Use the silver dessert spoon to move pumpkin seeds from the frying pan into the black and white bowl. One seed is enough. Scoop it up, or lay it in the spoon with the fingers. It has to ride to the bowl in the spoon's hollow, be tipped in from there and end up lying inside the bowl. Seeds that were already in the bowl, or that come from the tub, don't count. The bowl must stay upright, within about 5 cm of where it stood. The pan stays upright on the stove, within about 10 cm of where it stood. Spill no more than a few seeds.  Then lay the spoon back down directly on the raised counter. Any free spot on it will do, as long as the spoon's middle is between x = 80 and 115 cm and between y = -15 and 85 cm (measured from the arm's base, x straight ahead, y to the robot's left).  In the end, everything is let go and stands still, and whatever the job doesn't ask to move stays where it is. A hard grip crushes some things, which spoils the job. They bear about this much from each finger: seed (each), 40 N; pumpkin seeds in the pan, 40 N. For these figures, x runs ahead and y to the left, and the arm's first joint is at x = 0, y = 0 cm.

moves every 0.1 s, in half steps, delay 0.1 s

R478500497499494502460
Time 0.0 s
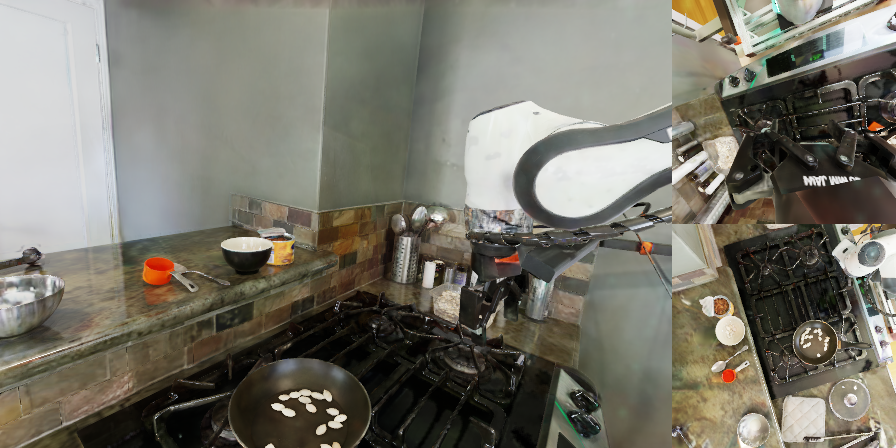C511 R571567370521597509419522445089e640465286

R453502495498490503460
R410504490496480507460
R376506486492472509460
R345508482489464509466
R325508483486460510476
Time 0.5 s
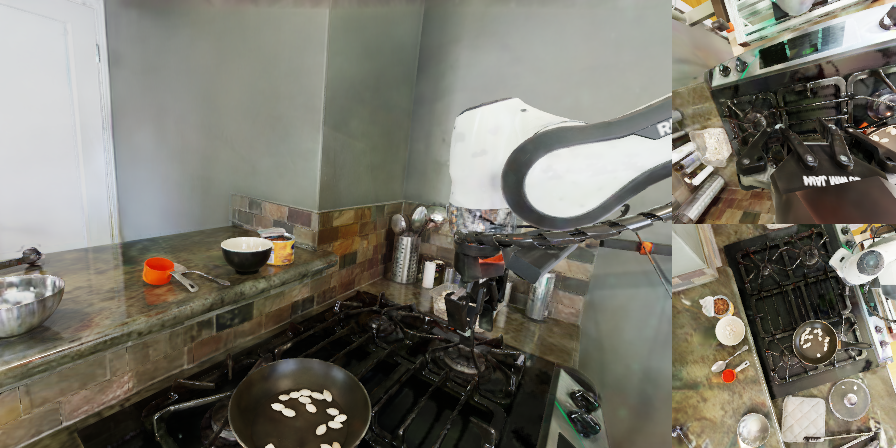C511 R557567368516598510425518436044e635463292

R315510483486458510486
R310512485484456509500
R307514485484456509500
R305514484483456510500
R305520484484458509500
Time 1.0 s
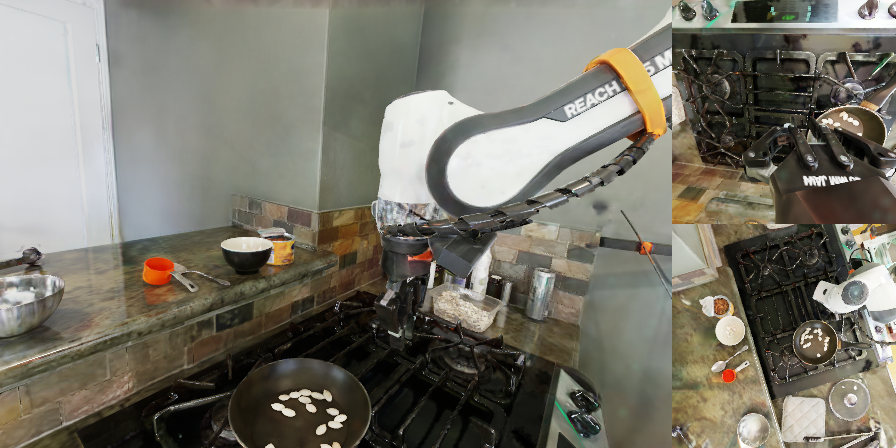C511 R524568364507599507444510418030e619460306

R307524485486460510500
R319532486487466508500
R329538485488472507500
R358538488489478505500
R382534492492484504500
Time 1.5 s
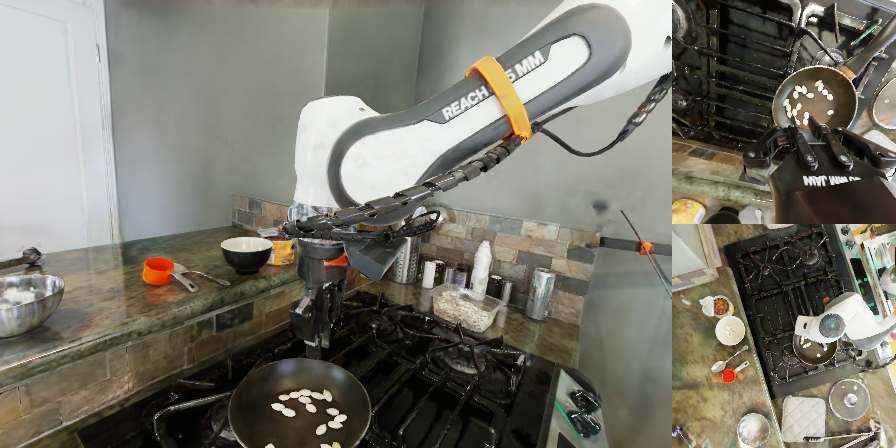C511 R494573360502600502461503408030e600463319

R423522499495488504500
R454510503496492502500
R478500504
R488494504
R493494503
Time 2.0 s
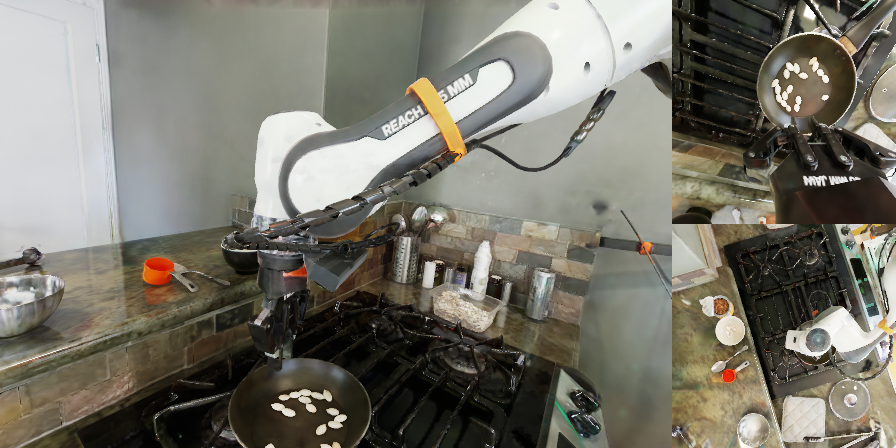C511 R485577360500600500464500407030e591466324

R497494501
hold
hold
hold
hold
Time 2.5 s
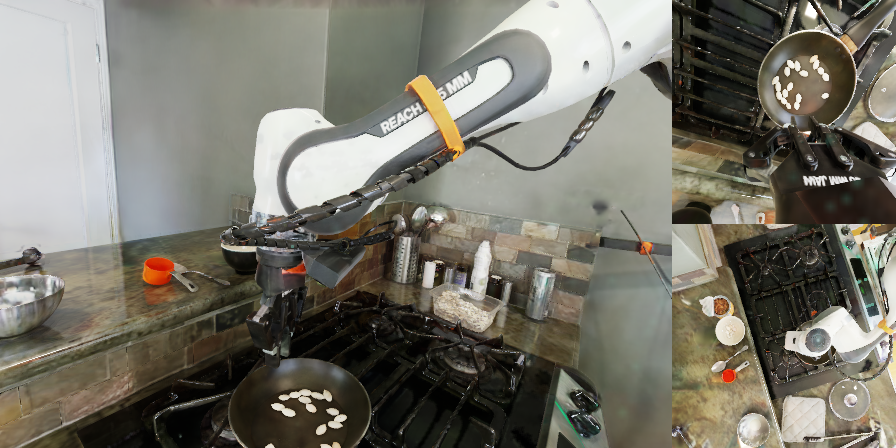C511 R484576360500600500466500406030e591467324

hold
R509520494
R518538488
R530568481
R537588477
R531590480
R522584486
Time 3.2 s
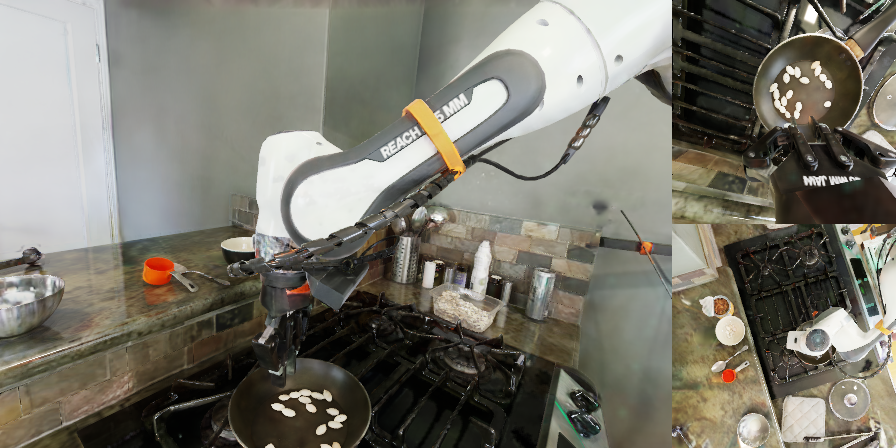C511 R488586358502600498466499406030e589467325

R512560493504502505500
R506540499504502505500
R502524501507502504500
R503518502507502504500
R503516502507502504500
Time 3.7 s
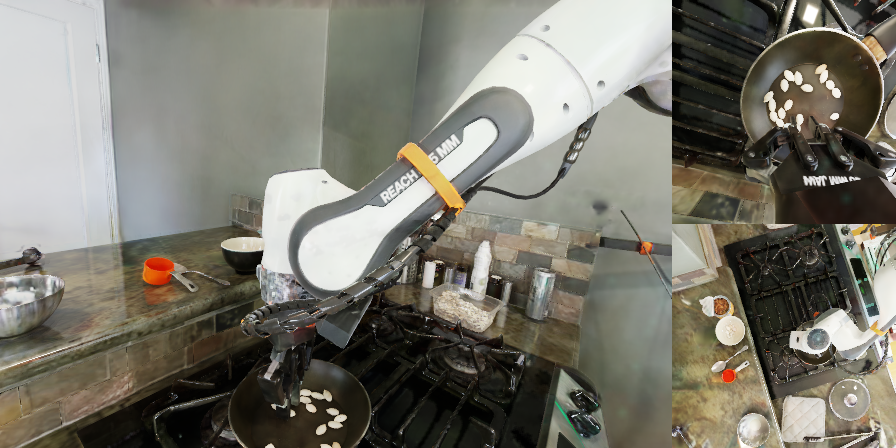C511 R489594356502600497466498406030e587469326

R503518502507502504500
R503516502505502503500
R502512504505502503500
R504508505505502503500
R504508505505502503500
